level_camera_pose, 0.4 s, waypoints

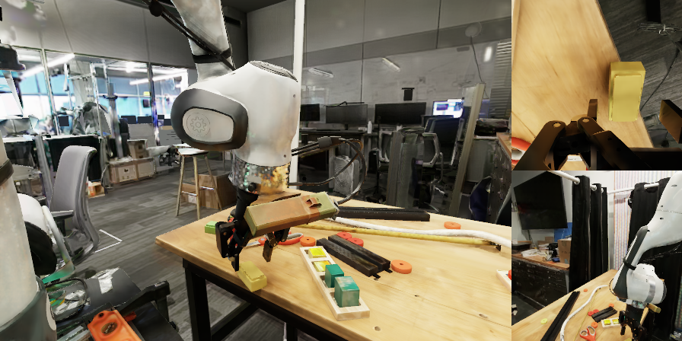R -16 273 477, -12 97 22, -89 0 -45, 57. Camera 315, -1 20 98, 100 3 0
R496568369488597522411500455057

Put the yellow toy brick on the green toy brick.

R496574370488597523411500454058
